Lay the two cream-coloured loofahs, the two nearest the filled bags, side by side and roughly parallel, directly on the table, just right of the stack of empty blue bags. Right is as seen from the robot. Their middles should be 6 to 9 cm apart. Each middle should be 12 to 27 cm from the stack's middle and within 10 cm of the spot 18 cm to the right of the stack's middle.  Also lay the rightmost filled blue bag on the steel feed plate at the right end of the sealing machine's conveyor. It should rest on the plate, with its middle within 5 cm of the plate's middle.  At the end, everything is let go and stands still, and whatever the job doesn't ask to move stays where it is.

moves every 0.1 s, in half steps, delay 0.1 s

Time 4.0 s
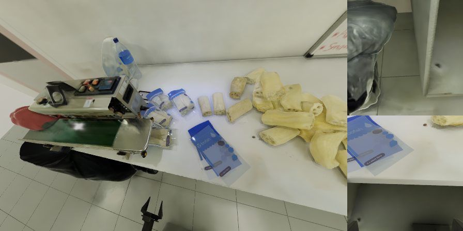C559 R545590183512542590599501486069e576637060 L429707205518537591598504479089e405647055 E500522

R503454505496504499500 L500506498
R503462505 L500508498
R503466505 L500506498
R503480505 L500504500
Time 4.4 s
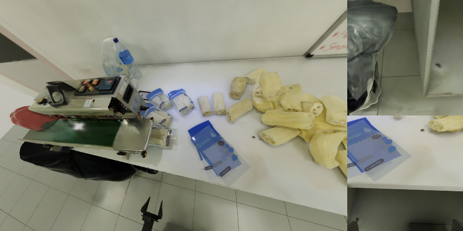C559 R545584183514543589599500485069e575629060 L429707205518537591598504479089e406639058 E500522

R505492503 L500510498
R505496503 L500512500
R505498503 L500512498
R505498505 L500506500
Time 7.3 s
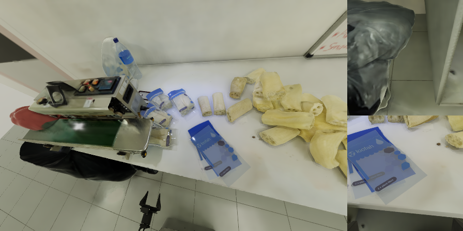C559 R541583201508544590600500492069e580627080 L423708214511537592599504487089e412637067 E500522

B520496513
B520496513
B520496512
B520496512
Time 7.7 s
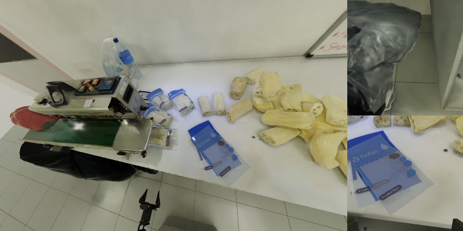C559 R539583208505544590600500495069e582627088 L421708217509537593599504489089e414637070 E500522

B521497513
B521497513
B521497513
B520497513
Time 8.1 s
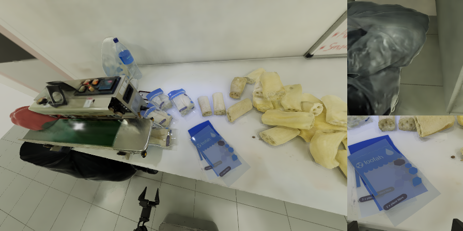C559 R537583215503544590600500497069e583627096 L419708221506537593600504492089e416637074 E500522

B520496513
B520496513
B520496513
B520496513
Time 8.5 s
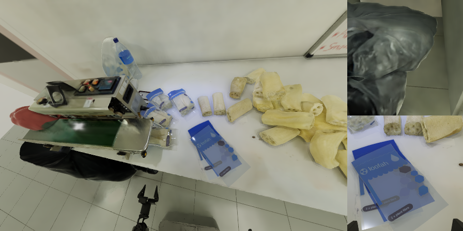C559 R535583222500544590600500500069e584627104 L417708224503537593600504495089e418637077 E500522

B520496513
B520497513
B520497513
B520497513
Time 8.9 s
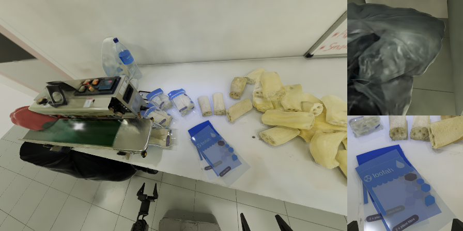C559 R533583228497544590600500503069e585627112 L415708227501537593600504498089e420637080 E500522

B520497513
B520497513
B520497512
B520497512
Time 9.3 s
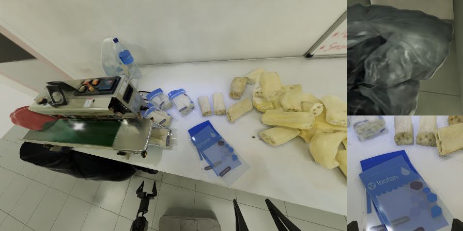C559 R530583235495544590600500506069e586627120 L412708230498537593600504501089e422637084 E500522

B520498513
B520498513
B520498513
B521498513
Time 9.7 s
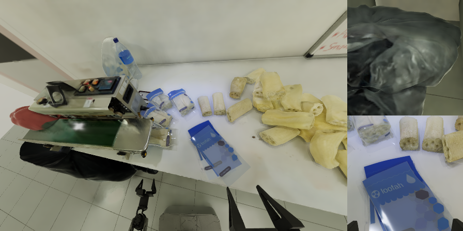C559 R528583241492544590600500509069e587627128 L410708234496537593600504503089e424637087 E500522

B521498513
B521498513
B521498513
B520497513
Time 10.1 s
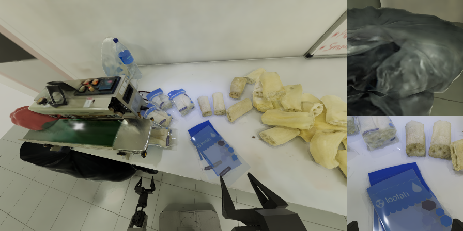C559 R525583248490544589599500511069e587627136 L407708237493537593600504506089e425637091 E500522

B520497512
B520497512
B520498513
B520498513
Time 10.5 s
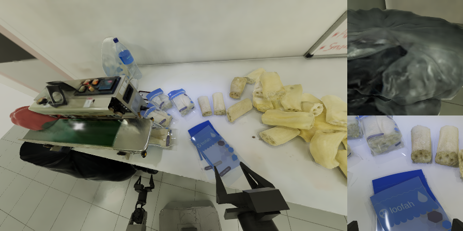C559 R522583254488544589599500514069e587627144 L405708240490537592600504509089e427637094 E500522

B520498513
B520498513
B521498513
B521498513
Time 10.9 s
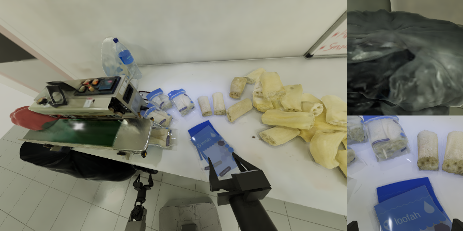C559 R519583260485544589599500517069e587627152 L402708243488537592599504512089e428637098 E500522

B521498513
B516498509
B511499505
B506499502
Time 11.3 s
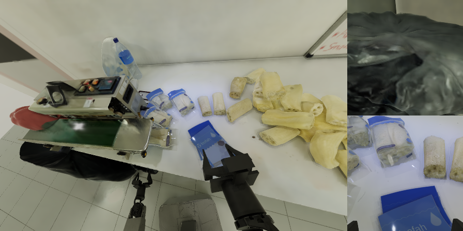C559 R516583266483544588598500519069e587627160 L399708245485537592599504514089e429637101 E500522

hold
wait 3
R501500504
R501502508
R504510523496500499500
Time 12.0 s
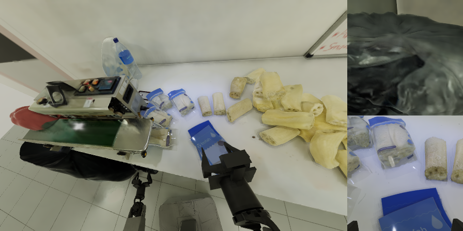C559 R515583267483544588598500520069e587627162 L399708246485537592599504515089e429637102 E500522

R506516537492502499500
R508526554488502498500
R508528564486502498500
R510520552488504496500
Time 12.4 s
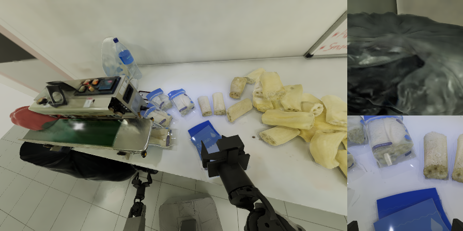C559 R516588275483549586598501519069e587626166 L399708246485537592599504515089e429637102 E500522

R510520552490504496500e501474533 Le499484508
R507524556486502498500 L500496500
R508524564486502498500 L501492504
R517524572488504496500
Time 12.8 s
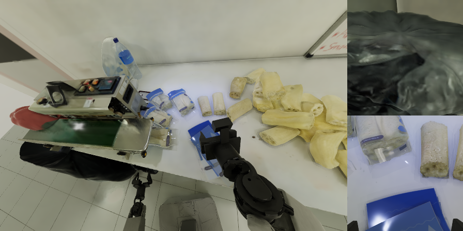C559 R517595285484556581598502518069e587622173 L399709246485537592599504515089e429635103 E500522

R514526567488504496500
R510528564486504496500
R512526567486504496500
R513526569486504496500
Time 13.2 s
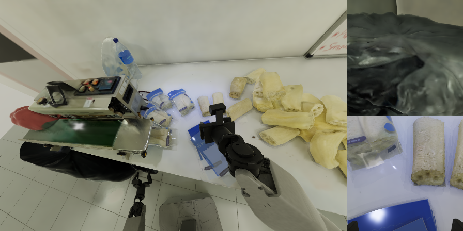C559 R519601298487563576599501516069e588618184 L399708246485537592599504514089e429635103 E500522

R515524569486504496500
R514524567486504496500
R515524569486504496500e514454563
R516522567488504498500e512454563
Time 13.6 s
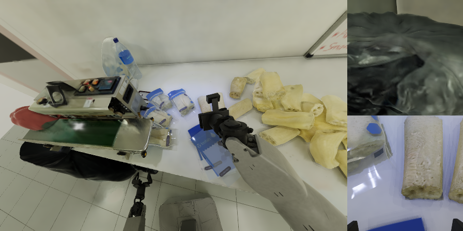C559 R521609311489571569599501515069e588612194 L399708246485537592599504514089e429635103 E500522

R520516566490504496500
R519510558492504497500
R507512544492502499500e509462544
R497514532492498501500e518458539
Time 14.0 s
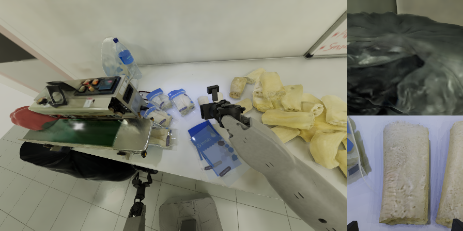C559 R525614322493576564599500511069e589606204 L399708246485537592599504514089e429635103 E500522

R503502521
R520488525
R511496522498502498500e521462524
R503506517e526454526
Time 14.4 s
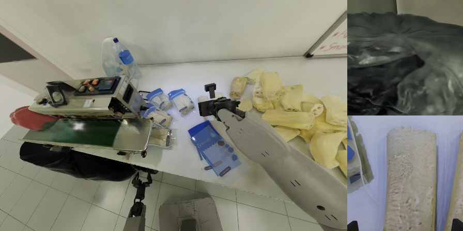C559 R523616326491578562599501512069e590601208 L399708246485537592599504515089e429635103 E500522

R509498518498502498500
R521486523
R510494516498502500500e517462521
R502502511e523456522
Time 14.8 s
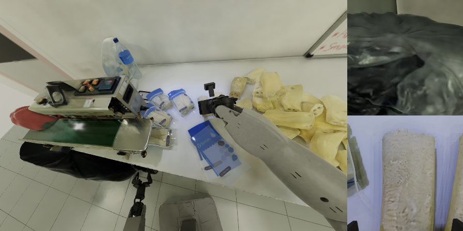C559 R524618329492579560599500512069e593595212 L399708246485537592599504514089e429635103 E500522

R508496513
R515482519
R507488509e507484509
Re507488505
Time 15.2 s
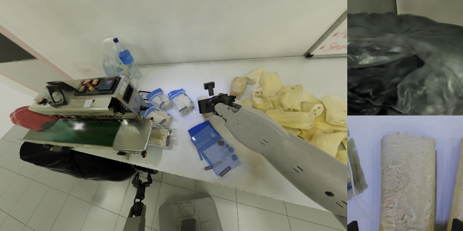C559 R524618330492580560599501512069e595591214 L399708246485537592599504515089e429635103 E500522

hold
R502496500
R502496500
R502496500
R502496500
R502496500
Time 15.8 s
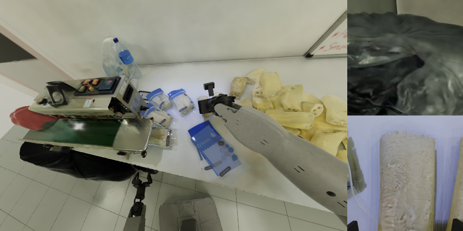C559 R524619330493580559599500512069e595590215 L399708246485537592599504515089e429635103 E500522

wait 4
R498500500496502499500
R498502502494504499500
R496510510488508498500e492474527
R490518513482510499500e491450545
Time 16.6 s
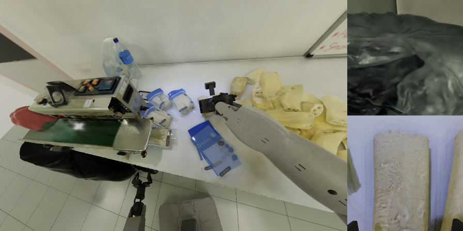C559 R525619330494582557600500510069e595588216 L399708246485537592599504514089e429635103 E500522

R491522519482512497500
R500516528484514498500e495416558
R504516527490510498500e495432546
R506520523494508499500e497448532
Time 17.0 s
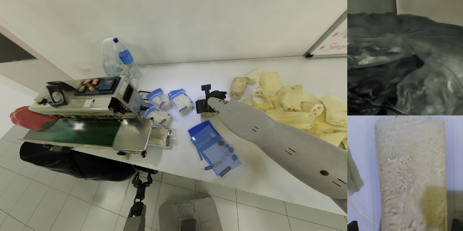C559 R522626331497588548600500505069e594581223 L399708246485537592599504514089e429635103 E500522

R511516520498506498500
R508504513
R499510504
R496514501e502472510
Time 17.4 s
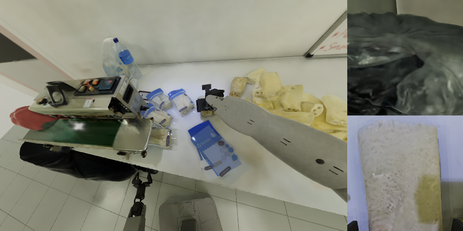C559 R524629335500589546600500501069e593575227 L399708246485537592599504514089e429635103 E500522

R500518502e504466513
R499510504
R502490512
R503494509
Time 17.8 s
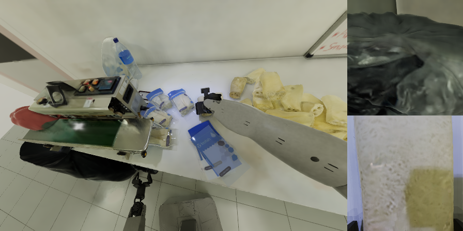C559 R523634334500589545600499502069e593572228 L399708246485537592599504514089e429635103 E500522

R500506502e501480506
R500506500500500500493e501480506
R502498502500500500493
R501486506502502500486
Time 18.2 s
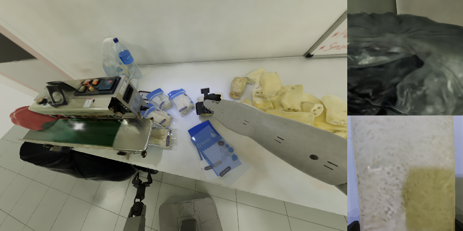C559 R523635334500589545600499502064e594570229 L399708246485537592599504514089e429635103 E500522

R502492502500502500486
R502498500500500500486
R500498500500500500486
R500498500500500500493
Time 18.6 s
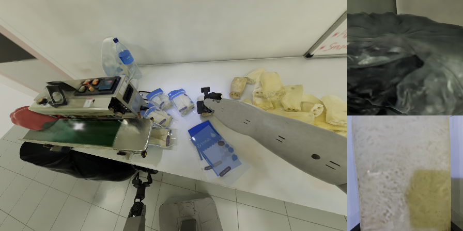C559 R523634335499589546600500502056e594570229 L399708246485537592599504514089e429635103 E500522

R500498500500500500493
R500498500500500500493
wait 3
R500494500
R500490500
R500474500
R502460500
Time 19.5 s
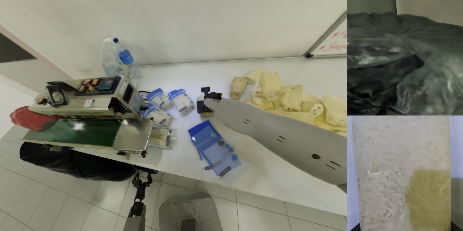C559 R523634335500589546600500502056e594569229 L399708246485537592599504514089e429635103 E500522

R502430502e513456506
R502408502e515446508
R510390498
R518388491
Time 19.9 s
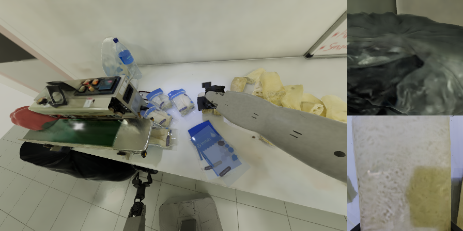C559 R524622334500589545600500501056e597563230 L399708246485537592599504514089e429635103 E500522

R536412467500498500490
R548430453500496500490e563438461
R559454445500492498490
R563468447502490498490
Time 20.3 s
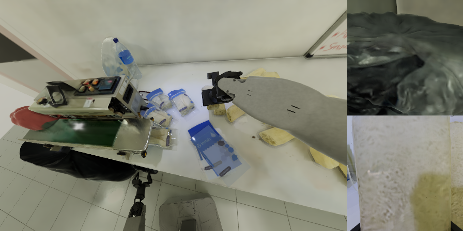C559 R529606328498589546600500504056e605554225 L399708246485537592599504515089e429635103 E500522

R557488444500488500490
R554498442500486500490
R556504440498484498490e555472434
R556506438498482498490e553470431
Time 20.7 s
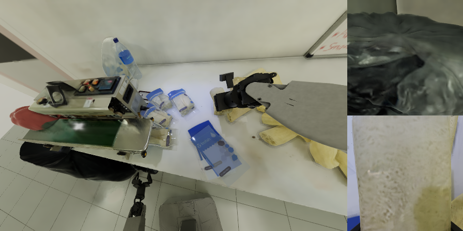C559 R539603317493589546599501514056e616549214 L399708246485537592599504515089e429635103 E500522

R540496464500490498490
R539486470502490500490
R539492458502484500490
R548502439500480500490
